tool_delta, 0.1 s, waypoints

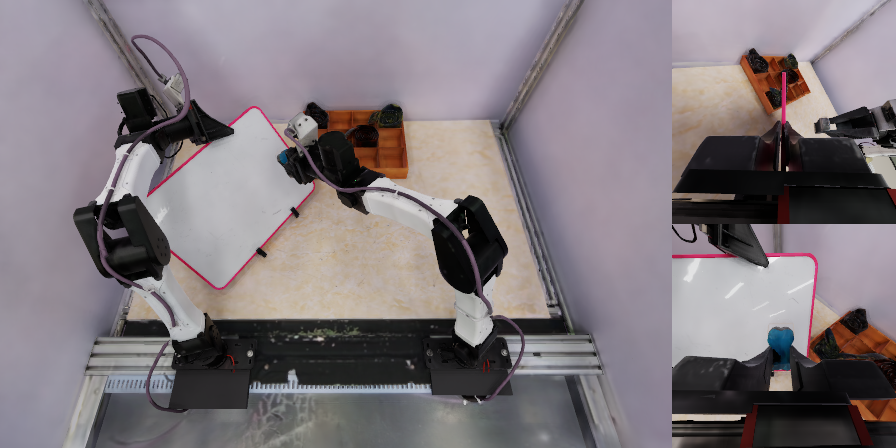R -135 642 536, -77 22 60, 62 1 79, 26. L -296 604 617, 73 25 63, 63 -62 -48, 6. Camera 860, -3 87 49, 100 3 0

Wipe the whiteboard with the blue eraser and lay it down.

R495503494500499500478 L500500500500500500514
